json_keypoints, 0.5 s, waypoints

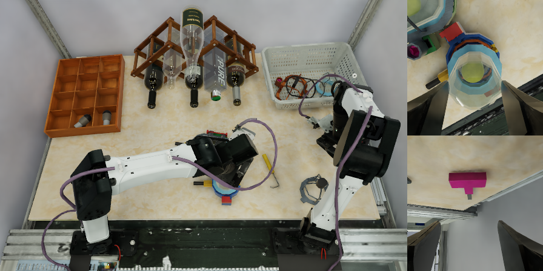R 242 -469 67, -32 -23 -92, 53 -85 2, 68. L 183 -73 113, 39 -28 -88, -55 -84 2, 63. Camera -153 -37 957, 48 4 -87, 0 -100 -4
{"right": {"points": [280.2, -441.7, 177.3, 218.2, -431.4, 65.9, 265.0, -506.3, 67.9]}, "left": {"points": [135.9, -40.1, 217.9, 160.5, -108.1, 113.6, 206.1, -38.7, 112.1]}}

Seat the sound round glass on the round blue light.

{"right": {"points": [279.4, -442.2, 178.6, 217.7, -431.4, 67.1, 265.0, -506.1, 68.8]}, "left": {"points": [137.9, -40.9, 212.0, 177.3, -90.1, 107.8, 199.7, -54.4, 107.9]}}
